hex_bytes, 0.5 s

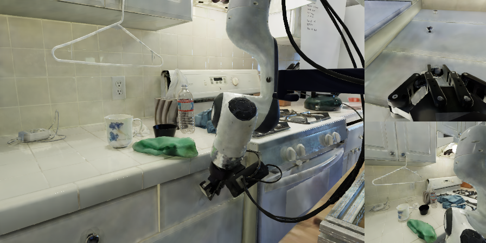R 99 384 720, -12 88 46, -78 20 -59, 31. Camera 249, 0 20 98, 100 0 0

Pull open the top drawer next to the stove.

C5F7FD6027719A0826FFE
